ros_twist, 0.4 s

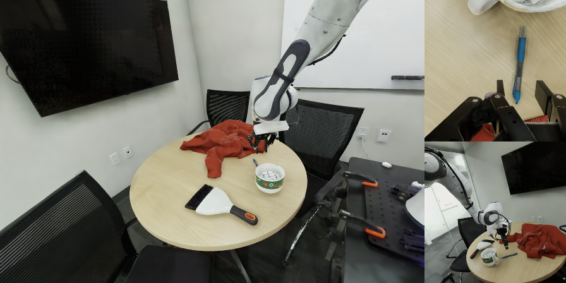R 546 -130 107, 0 -3 -100, 77 64 -2, 40. Camera 295 570 570, 54 -69 -47, -82 -56 -11

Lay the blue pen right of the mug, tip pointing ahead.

twist: {linear: {x: -0.002, y: 0.000, z: -0.005}, angular: {x: -0.01, y: -0.01, z: 0.00}}
gripper: {position: 0.040}
